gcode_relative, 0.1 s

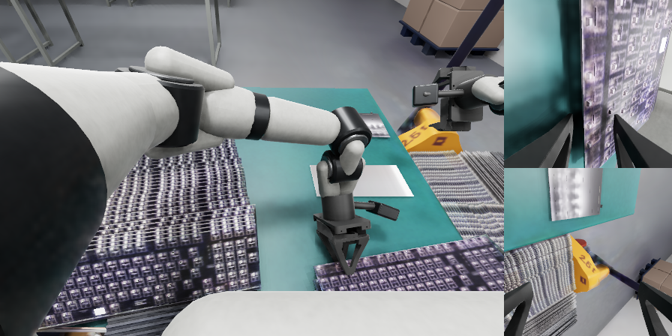R 586 -383 158, 71 0 -71, 71 0 71, 89. L 259 -117 22, -69 -13 -71, -70 -12 70, 33. Base. Camera 65 60 481, 70 -1 -72, 0 -100 1

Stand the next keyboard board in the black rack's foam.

T1 G91 G1 X0.0 Y0.0 Z0.0 A0.0 B0.0 C0.0 S90.0
T2 G91 G1 X-1.4 Y0.9 Z0.1 A0.1 B0.0 C-0.3 S32.5
